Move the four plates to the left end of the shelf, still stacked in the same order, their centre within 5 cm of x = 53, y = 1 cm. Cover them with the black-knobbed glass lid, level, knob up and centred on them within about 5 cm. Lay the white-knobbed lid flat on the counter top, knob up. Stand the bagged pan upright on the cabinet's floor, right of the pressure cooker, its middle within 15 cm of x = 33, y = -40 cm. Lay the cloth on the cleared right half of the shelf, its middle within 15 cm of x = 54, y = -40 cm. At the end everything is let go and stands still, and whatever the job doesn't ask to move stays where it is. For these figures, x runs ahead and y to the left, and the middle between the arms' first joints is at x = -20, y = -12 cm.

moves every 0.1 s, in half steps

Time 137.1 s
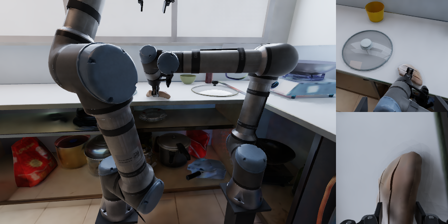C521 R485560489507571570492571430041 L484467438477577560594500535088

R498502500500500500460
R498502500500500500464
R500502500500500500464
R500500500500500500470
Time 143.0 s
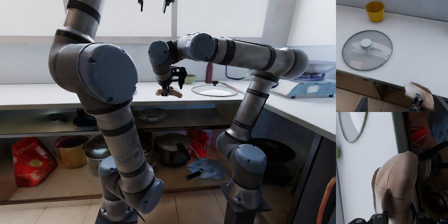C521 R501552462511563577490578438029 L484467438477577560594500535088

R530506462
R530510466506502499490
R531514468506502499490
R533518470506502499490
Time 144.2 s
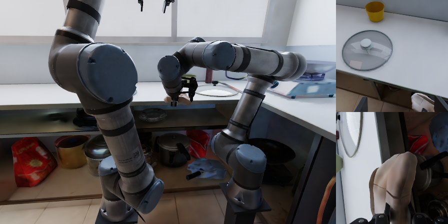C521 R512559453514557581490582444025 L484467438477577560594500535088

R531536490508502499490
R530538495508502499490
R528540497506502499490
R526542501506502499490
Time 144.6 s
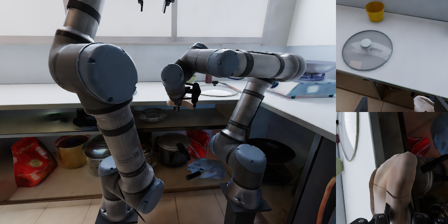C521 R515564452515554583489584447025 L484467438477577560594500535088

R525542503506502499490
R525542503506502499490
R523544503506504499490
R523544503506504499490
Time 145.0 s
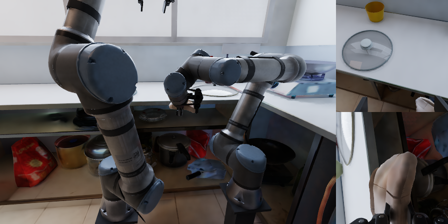C521 R518569452516552584489585449025 L484467438477577560594500535088

R519536504
R519536504
R519536506504502500490
R519538508
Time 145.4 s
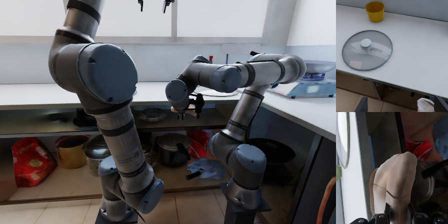C521 R520574453517551585489586451025 L484467438477577560594500535088

R521540508504502500490
R521542510506502499490
R521542510
R521542510
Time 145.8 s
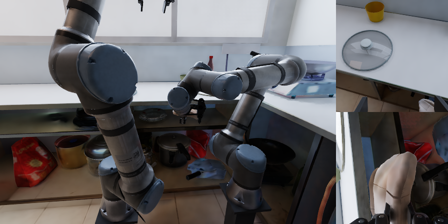C521 R523579454518549585489587452025 L484467438477577560594500535088

R517538508504500500490
R517538512506502499490
R518536514
R520538516506502499490
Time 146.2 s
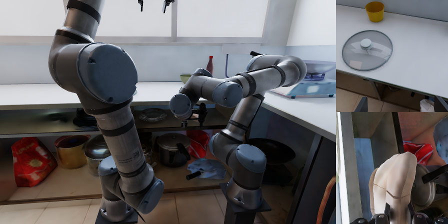C521 R525583455518547586489588454025 L484467438477577560594500535088

R520538518
R522538518506502499490
R520540520
R520538520506502499490
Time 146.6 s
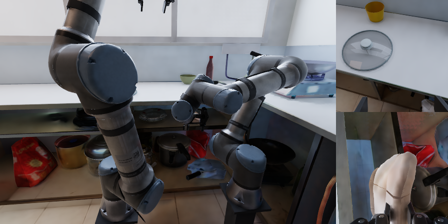C521 R528588458519545587489589456025 L484467438477577560594500535088

R521538522
R521536524506502499490
R521534526
R521534528504504500490
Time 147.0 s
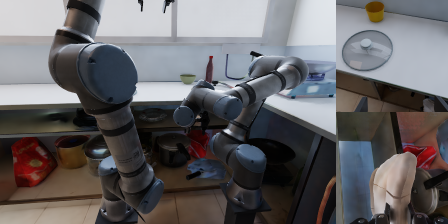C521 R530593460520543588489590458025 L484467438477577560594500535088

R522534530504504500490
R522534530504504498490
R519530526
R517528528504502498490
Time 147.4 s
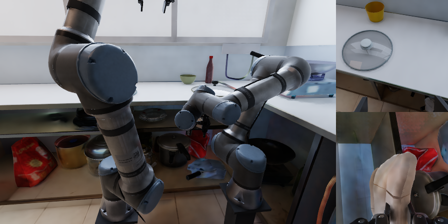C521 R533597464522542588489591460025 L484467438477577560594500535088

R518526530504502500490
R518524534506502499490
R518524536
R518524538506502499490
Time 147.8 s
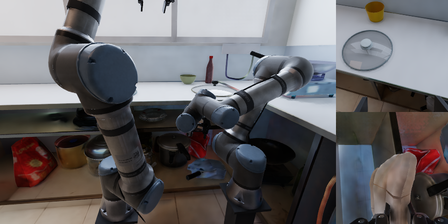C521 R535600468523540589489592461025 L484467438477577560594500535088

R518526538
R516522534504502498490
R516520536
R514518537504504498490
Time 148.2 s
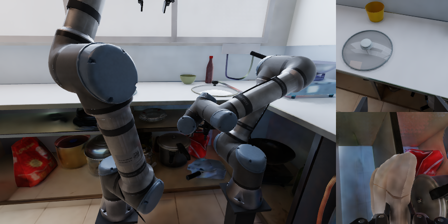C521 R537602472524539589489592463025 L484467438477577560594500535088

R515516541
R515516543
R515516545504504500490
R517516544
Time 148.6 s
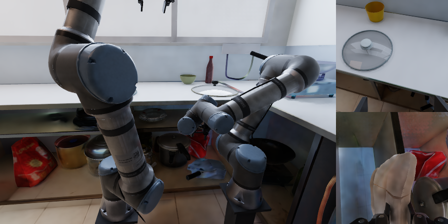C521 R539604477525537589489593464025 L484467438477577560594500535088

R517516544
R512512533
R512510535
R510508535502502500490
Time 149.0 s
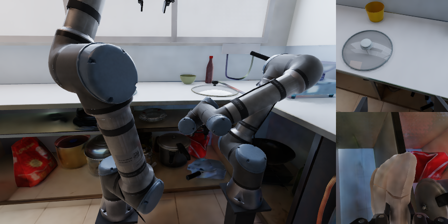C521 R541606482526537589489593465025 L484467438477577560594500535088

R511508541
R513508543504502498490
R513508545
R513508547504502498490
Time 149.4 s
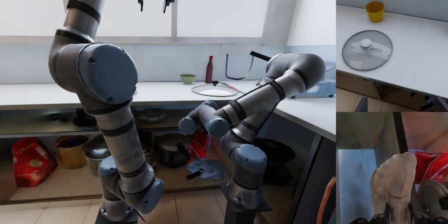C521 R542607487527536590489593466025 L484467438477577560594500535088

R513508547
R513506545504504500490
R513506545
R513506545
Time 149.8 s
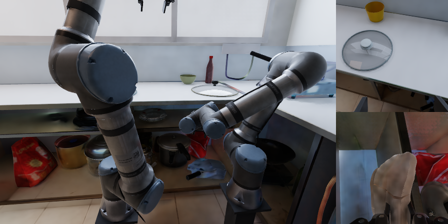C521 R543608491528534590489594467025 L484467438477577560594500535088

R513506545
R513506547502502500490
R513506547
R513508547502504498490
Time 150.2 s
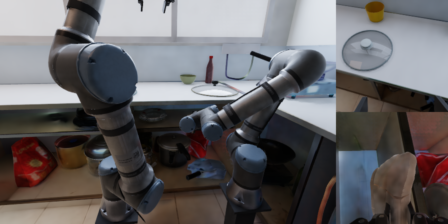C521 R545609497529534590488594468025 L484467438477577560594500535088

R513508547
R511506545504504498490
R511506545
R511506545
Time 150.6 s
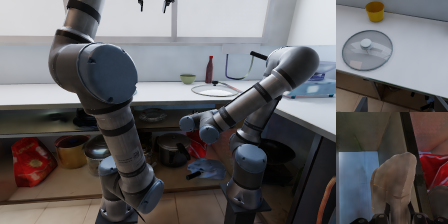C521 R547610503530533590489595469025 L484467438477577560594500535088

R513506547
R513508547502502500490
R513508547
R513508547504504500490
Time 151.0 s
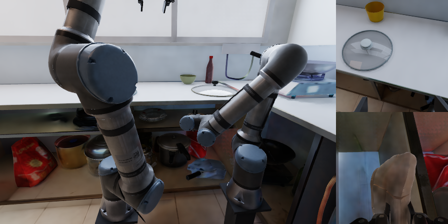C521 R548611508531532590489595470025 L484467438477577560594500535088

R514506549
R513506545
R513506545
R513506545
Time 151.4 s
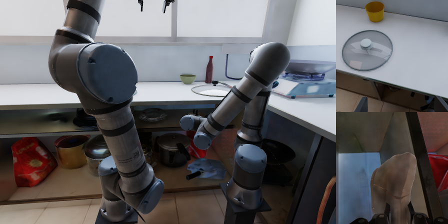C521 R550612514532531590488595471025 L484467438477577560594500535088

R513506547502502500490
R513506547
R513508547502504500490
R513508547
